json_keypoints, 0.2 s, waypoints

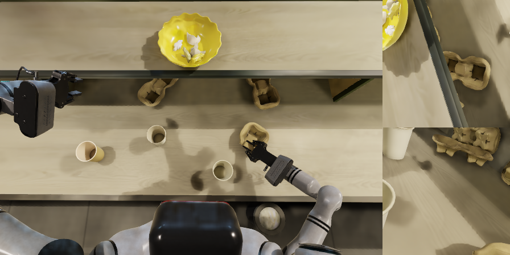R 317 -233 39, 62 57 -55, 78 -53 33, 20. L 399 300 375, 55 -22 -81, -75 30 -59, 31. Camera 143 -10 858, 29 1 -96, 1 -100 -1
{"right": {"points": [243.3, -300.9, 104.6, 301.7, -222.4, 32.2, 333.0, -243.8, 45.5]}, "left": {"points": [333.2, 325.7, 472.2, 379.9, 307.4, 360.2, 418.4, 291.9, 390.7]}}

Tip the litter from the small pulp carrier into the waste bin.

{"right": {"points": [242.4, -304.4, 103.5, 302.2, -227.4, 31.3, 330.3, -246.9, 42.8]}, "left": {"points": [333.3, 326.7, 472.0, 379.7, 307.6, 360.0, 418.3, 292.0, 390.6]}}
